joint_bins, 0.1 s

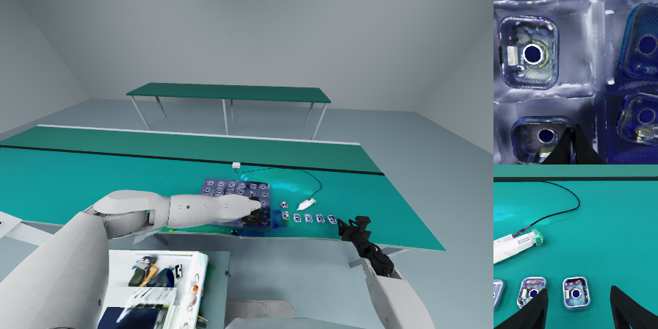R joints 30 -15 -17 113 -20 -20 3, 448 -425 110, 91 -10 -40, -11 -99 1, 50. L joints 65 33 -105 -97 133 20 -59, 489 26 31, 16 -4 -99, -17 -99 1, 4. Torso joints -231. Base. Camera 158 59 785, 72 0 -70, 0 -100 0

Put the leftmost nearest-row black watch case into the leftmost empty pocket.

128 128 128 128 128 128 128 145 135 128 123 124 134 126 128 0 128 128 128 128
